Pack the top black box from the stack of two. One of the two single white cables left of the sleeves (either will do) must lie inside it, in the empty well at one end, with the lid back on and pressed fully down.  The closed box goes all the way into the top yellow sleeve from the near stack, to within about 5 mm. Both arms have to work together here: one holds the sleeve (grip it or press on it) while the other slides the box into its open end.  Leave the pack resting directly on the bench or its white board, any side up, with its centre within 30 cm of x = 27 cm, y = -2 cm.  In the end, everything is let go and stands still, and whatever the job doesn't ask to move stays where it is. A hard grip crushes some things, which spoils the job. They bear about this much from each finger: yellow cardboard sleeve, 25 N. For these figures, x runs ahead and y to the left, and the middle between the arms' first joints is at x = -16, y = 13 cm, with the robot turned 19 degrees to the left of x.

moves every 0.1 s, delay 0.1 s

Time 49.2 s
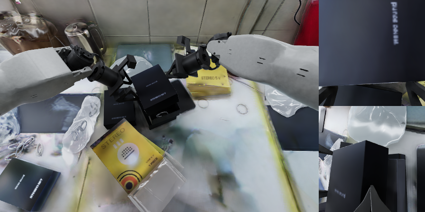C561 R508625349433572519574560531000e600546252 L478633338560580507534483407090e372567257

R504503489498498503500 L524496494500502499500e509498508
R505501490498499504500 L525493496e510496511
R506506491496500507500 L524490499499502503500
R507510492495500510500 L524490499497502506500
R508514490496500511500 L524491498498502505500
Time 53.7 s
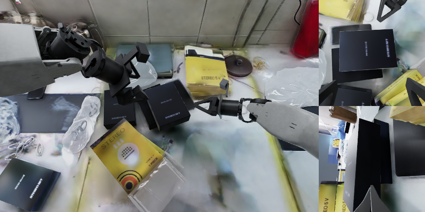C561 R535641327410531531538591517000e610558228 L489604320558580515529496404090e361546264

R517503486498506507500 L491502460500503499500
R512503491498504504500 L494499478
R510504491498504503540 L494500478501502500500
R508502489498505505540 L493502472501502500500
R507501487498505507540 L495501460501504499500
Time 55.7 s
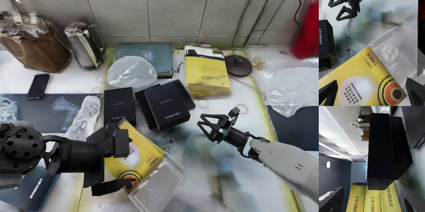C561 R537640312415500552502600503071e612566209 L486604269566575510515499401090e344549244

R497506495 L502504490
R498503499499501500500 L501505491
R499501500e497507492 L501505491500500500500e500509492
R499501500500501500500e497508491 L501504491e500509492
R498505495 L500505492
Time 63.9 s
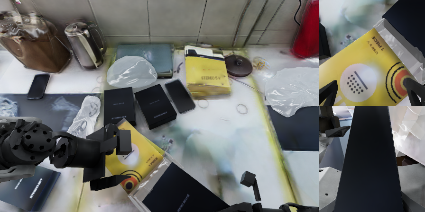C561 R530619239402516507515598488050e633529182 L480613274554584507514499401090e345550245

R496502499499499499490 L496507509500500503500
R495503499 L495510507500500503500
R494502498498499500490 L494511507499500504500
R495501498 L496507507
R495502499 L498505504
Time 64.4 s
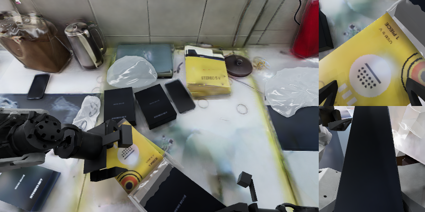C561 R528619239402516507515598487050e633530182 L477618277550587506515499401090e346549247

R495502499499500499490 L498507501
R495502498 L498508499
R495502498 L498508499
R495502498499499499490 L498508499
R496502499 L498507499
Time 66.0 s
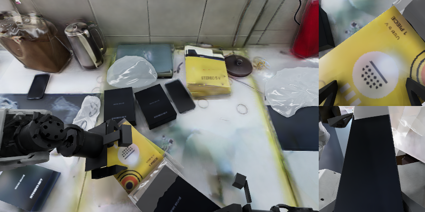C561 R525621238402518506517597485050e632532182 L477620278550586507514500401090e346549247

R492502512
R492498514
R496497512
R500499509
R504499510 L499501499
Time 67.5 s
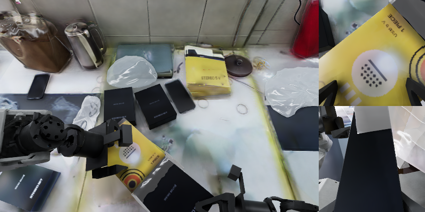C561 R523621244402515511513598487050e630537183 L477620278551586508514500401090e347550247

R492507503507502510490 L499501498
R491507502507502509490
R490507502506502508490 L499501498
R492503502504501506490 L500501498
R492501502502501505490 L500501498
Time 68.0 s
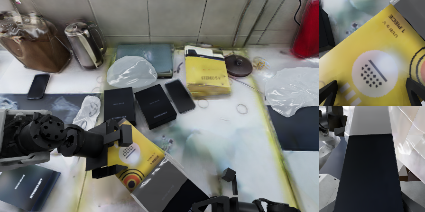C561 R520626244401504514503600496050e627546182 L477620278550586508514501401090e347550247

R493501502502501503490
R493501503502502503490 L499501498
R494500502501501503490 L499501498
R495500502 L500501498
R494500503 L500501498
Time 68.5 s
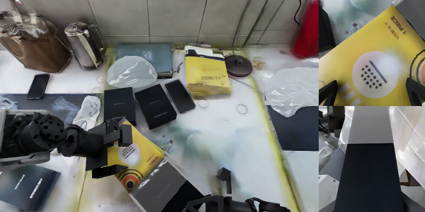C561 R518628245401500515499600498050e625551182 L477620279550586508514501401090e347550247

R492501504501501501490 L500501498
R493500503 L500501498
R496499502 L500500498
R498499501 L500500498
L500501497
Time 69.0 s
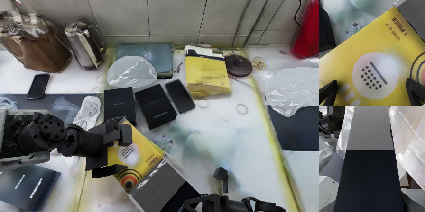C561 R516628246401499516499600499050e624553183 L477621279550586508514501401090e347550247

L500501498
L500500498
L500500497
L500501497
L500500498
L500500497
R489499510 L500501497
R479500519500501499490 L500500498
R478499520 L500500497
R480499517 L500500497
R485500513 L500501497
R487500513 L500501498
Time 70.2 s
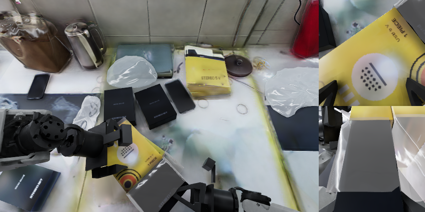C561 R507628254401500517500600499050e620559185 L476621279550586508514501401090e347550247

R488500512 L501500497
R491500509 L501500497
R493500507 L500500497
R494500506 L500501497
R495500506500500499490 L501500497
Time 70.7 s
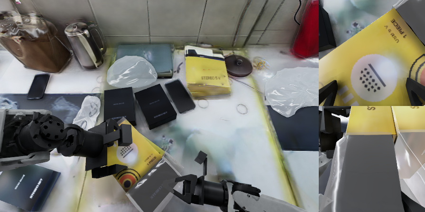C561 R503628258402500517500600500050e618563187 L476621279550586508514501401090e346550247

R495501506 L501500497
R494501506 L501500497
R496501504 L501500497
R499501502500500500514 L500500498
R501501500499500500514 L500501498
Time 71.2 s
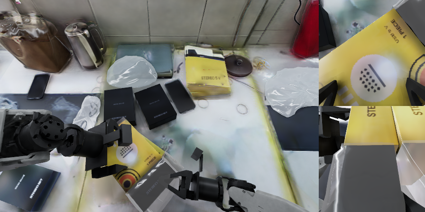C561 R500628260402500518500600500050e617565188 L476621279550586508514501401090e346550247

R501501500499500500513 L501500497
R501502500 L501500497
R502503500 L501500498
R502503500 L501500498
R501503499 L500500498
R501502499 L500501497
L500501498
L501500497
L500500497
L501500497
L501500497
L501501497
L500501497
R513500493 L501500498
R527500487 L501500498
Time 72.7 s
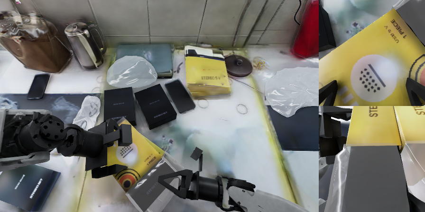C561 R500627260402499517499600499062e617564188 L476621279550586508514501401090e346550247

R525500490 L501500497
R525503488 L500500498
R524501487500500498500 L500500498
R512501489500500493500 L501500498
R502502491499500487500 L501500497
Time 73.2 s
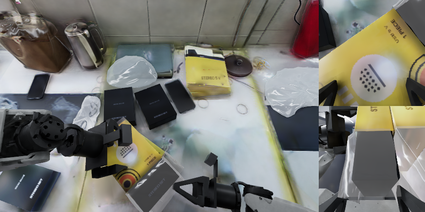C561 R511627255402501517501600499062e621557185 L476621279550586508514501401090e346550247

R492500493498501484460 L500500498
R488498493498501484460 L500500498
R488497492498500485460 L501500498
R490497494498500487472 L501500498
R491497502500500492489 L500500498
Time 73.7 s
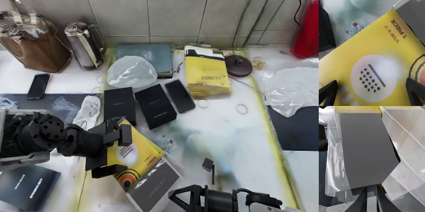C561 R507629251406529517529596494006e625550185 L476621279550586508514501401090e346550247

R490498509500501497500 L500500498
R486498515e492517500 L500500498
R482498518e489522501 L501500498
R479499519 L500500498
R479500516 L500500498
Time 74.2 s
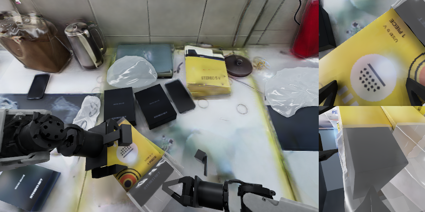C561 R501628257408534518534594494000e623554186 L476621279550586508514501401090e346550247

R482500516 L500500498
R489498512 L501500497
R491498511 L500500498
R492499509 L500500498
R492500510 L500500498
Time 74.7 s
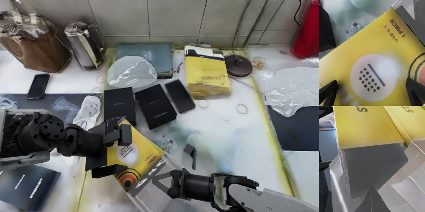C561 R495629261408535517534594493000e619561188 L476621279550586508514501401090e346550247

R491499509 L501500498
R493499509 L501500498
R494499509
R494499509
R494499508
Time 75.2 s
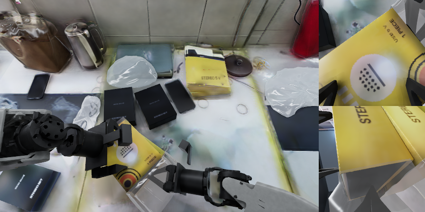C561 R492629264408534517534594493000e617564189 L476620279550586508514501401090e346550247

R496499505
R498499504
R498499504
R498499503
R498499504
R498499504
R499499503
R499499503
R513494501
R527488499
R525491500
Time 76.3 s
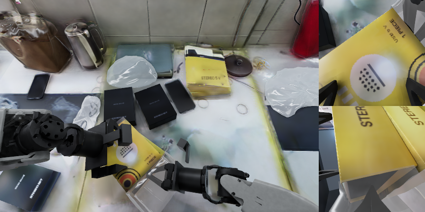C561 R493628265407534516533594493000e617564190 L476621279550586508514500401090e346550246

R528496507504495496500 L500488499
R527495512506489496500 L500476499
R520496510505491497500 L501478501
R521496521506492495500 L498474506505495498500
R521497522508488494500 L493468506506490497500
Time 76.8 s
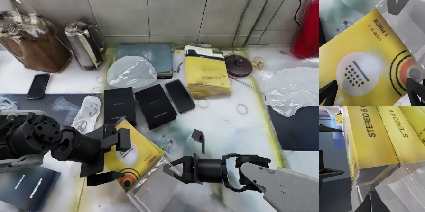C561 R505624269408537508538592505000e621556193 L476616275549587504516496401090e344550244

R521497527509485494500 L489475497506487495500
R517496529509486494500 L486493490505486495500e481495474
R503494530510486494500 L485502486503485495500e482495474
R492493529510485495500 L485497491504484495500
R480492530509485496500 L487490499507484494500
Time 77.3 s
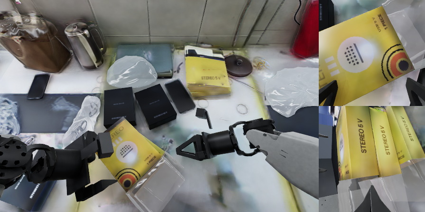C561 R512623282413549492544584530000e619557204 L469611270552583521539499408090e337549234

R474493529509485496500e481507547 L487495494505484495500
R481494520506491498500e490496537 L491498494503490497500
R483493519506490497500e491492537 L493496496503492497500
R487493525508490495500e489492539 L492493501505491497500
R486492527508490495500e487493538 L492492502505490497500
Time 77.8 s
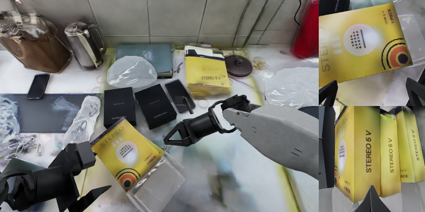C561 R504624288419555481543579544000e613559218 L465611266552579533555499417090e332549224

R484490521506492498500e489493532 L494495500503493498500
R486491516505494499500 L495495502504494498500
R490495510504495498500 L496493504504494498500
R492500506503496498500 L495494503504494499500
R493501503501496498500e498487518 L495494504504494499500
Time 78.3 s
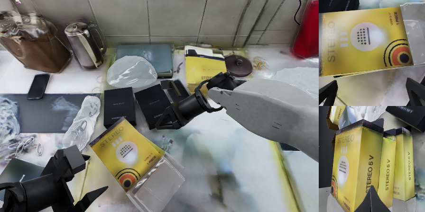C561 R498619296423560478541573555000e609557231 L462612263550577539563498422090e331549220

R493500503501497499500e498483520 L496494504504495499500
R493495507502497499500e498482521 L496494504503496499500
R493490514504497499500 L496494505503495499500
R494491513504498500500 L496494506504495499500
R496497504 L498493506504497499500
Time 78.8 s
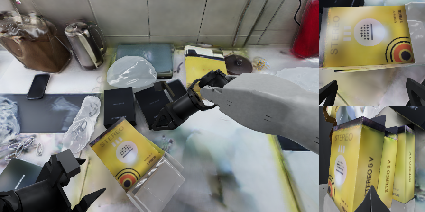C561 R495620297426562474539572558000e608553236 L461612262549576542567498426090e330549217

Re501494505 L499493506503498499500
R501504497e501494504 L499493509503499499500
R502500500 L499493509504499500500
R501495505 L499493510504498500500
R501497504 L499493509504498500500
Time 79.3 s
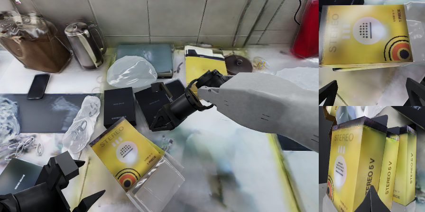C561 R494621296426562473539571558000e608551238 L461612261549576543568497427090e330548217

L500495506
R501502498 L500496504
L500498503
hold
hold
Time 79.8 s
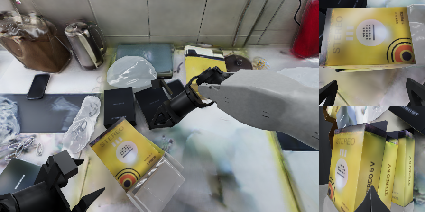C561 R494620297426562474538571559000e608551239 L460611262549575545569499427090e330549217

hold
R493508495 L501514503
R487517490 L502529506
R490515491 L502527506
R488513487499498500500e495498508 L504530501
R488510489e495495510 L505531504
R491504496 L502529504
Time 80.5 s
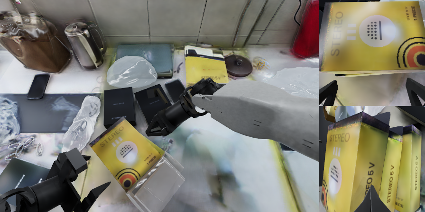C561 R491629290427562472539572558000e606553239 L461622267548574547569500428090e332553218

R488494499 L506517504e508514499
R488494494 L511506506e508513502
R487495488 L512504508
R487496487e499497503 L512503508
R489493487e500495503 L509497506
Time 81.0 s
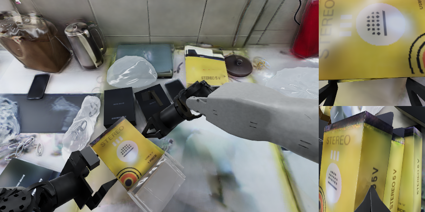C561 R488627292428565477542568560000e606552240 L463628269547576545569500428090e336558219

R490489488498499504500 L508493505
R489476487498500506500 L507480504
R489464487499501507500 L507467504
R489471486498500506500 L506471506502501497500
R490484488498499505500 L506481508503501497500
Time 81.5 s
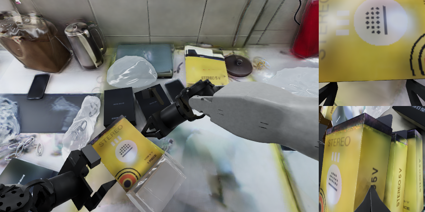C561 R488621292426564481543567560000e609549239 L464624268546578543569499428090e336557220

R488493489497498504500 L506491506502500498500
R489495487497497503500 L507493504
R489494487497497503500 L507493504502500497500
R489494488497498503500 L507493504502501497500
R489494488497498504500 L507492505502500497500
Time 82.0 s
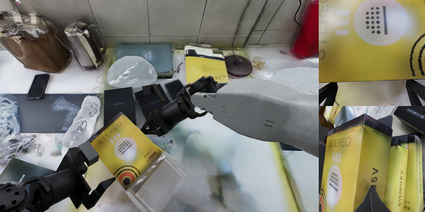C561 R488619292425564482543567561000e610548238 L464622269546577543569500428090e336557221

R489494487497497504500 L507492505502500497500
R504494488497501503500 L519493508502504497500
R519494490497505503500 L532493512502508497500
R517495490497505504500 L532492512502508497500
R520496490497505504500 L536489513502508496500
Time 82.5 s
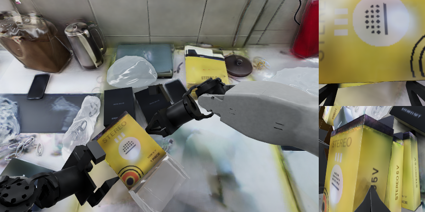C561 R493619292424564486545567559000e613547235 L468623270548578540565499424090e338559224

R521496491497506504500 L535492513502509497500
R523494492497507504500 L539492514502510497500
R527495492497508503500 L542490514502510497500
R527496492498508503500 L543490514502510497500
R525496492498507504500 L542491514502510496500
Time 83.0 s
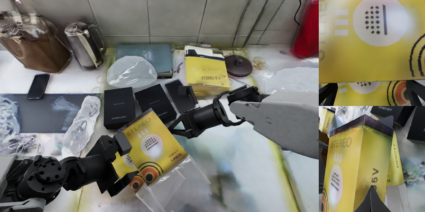C561 R512619293423564498554567550000e622540222 L483623275554578532552499414090e349564235

R525496492498507504500 L543491513502510496500
R525494493498508504500 L543491513502510496500
R523494493498507504500 L542490513502510497500
R523495493498507504500 L543490513501510497500e530499534
R523495494498507504500 L545491513501510497500
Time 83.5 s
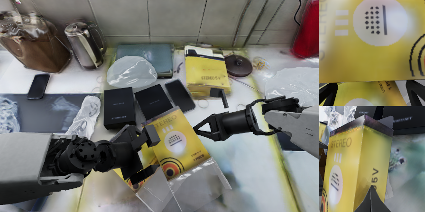C561 R529620293424564510562567542000e628534211 L498624280559578523538499407090e361566248

R522495495498507505500 L543490513501510496500
R522499495499507505500 L545492512502510496500
R522504495499507504500 L545497511502510496500
R520505494498506504500 L544498509501509496500
R518509495498505504500 L543501508501508495500
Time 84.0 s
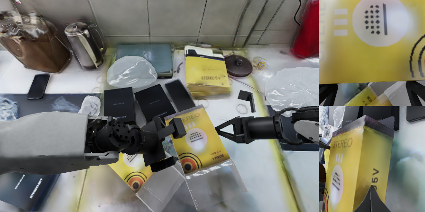C561 R546623294426563521567567532000e631529203 L514628285561578514524499403090e375566259

R517513497499505504500 L542506509501508496500
R514515496499505504500 L539507508501508496500
R512519495498504504500 L538510506501507496500e533513505
R511521497499503505500 L538513506501506496500e533518500
R508522497499503504500 L535514505500504496500
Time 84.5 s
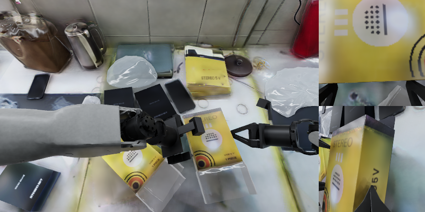C561 R559630295428563530569568525000e632529200 L526635290563577508513500401090e387568265

R504525494498502504500e495517501 L532521500499505497500
R503526495499502504500e495519501 L531521501500506497500
R503527496499501505500 L530516505501505496500e530517494
R498521493498500503500 L525503501500503496500e520517490
R491517492498499503500 L519504496499501496500
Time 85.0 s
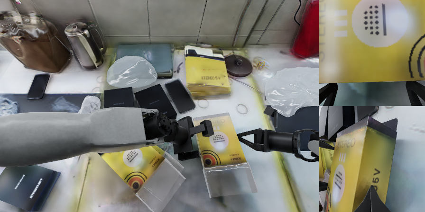C561 R570644296431563535571568520000e630534201 L536647293564577504506500400090e400574264

R484513494499498504500 L513512493
R484514496500498504500 L513511496500502497500
R483511497500498504500 L512507497e510512490
R483507497500497505500 L512504497e509514488
R483506497499497505500 L512503496500500497500
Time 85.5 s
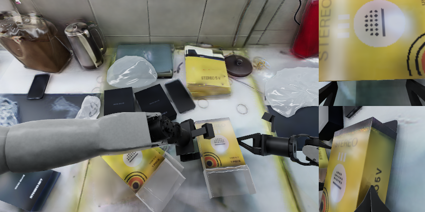C561 R571650296431563536571567520000e629538202 L537653294564577503505500400090e403579260

R483506494499497504500 L512504493
R483506495499498504500 L512502495500501497500
R483505496499498504500 L511503496
R481505496499497505500 L511503495
R480501495499497505500 L510501495e507507494
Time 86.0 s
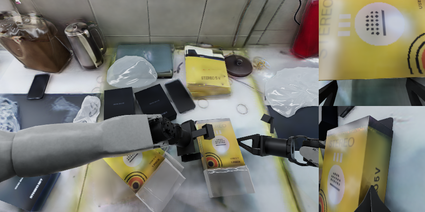C561 R572653295431563536571567519000e628540203 L538656293565576503505500400090e404581258

R479500495499497504500 L509499495e506507494
R479500494499497504500 L509500493
R479500494499497504500 L509499495
R479500494499497504500 L509498495
R479500494499497504500 L509498495
R479500494499497504500 L509498495
R479500494499497504500 L509498495
R494500496499497504500 L501498494
R508500497499497504500 L493498493
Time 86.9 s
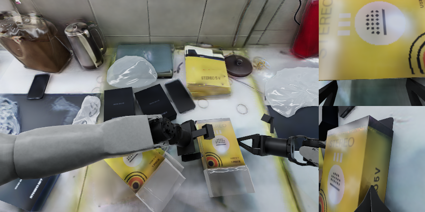C561 R572654296430562536571568519000e628540203 L538656294565575504505500400090e404582257

R512492498499498503500 L487492494
R517484501 L485486495
R517471500500500499540 L486474499
R519460501500500499540 L490464500
R517453503501500500540 L496453504
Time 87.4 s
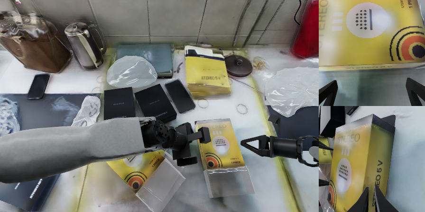C561 R576648293427560532567572519018e629537201 L534650289566575502504499400090e398581256

R515452504501500500540 L497451505
R509471500500500499540 L498471501
R504489500500500499534 L498491499
R499499500500500500518 L497503500
R497502498499499500506 L497506498
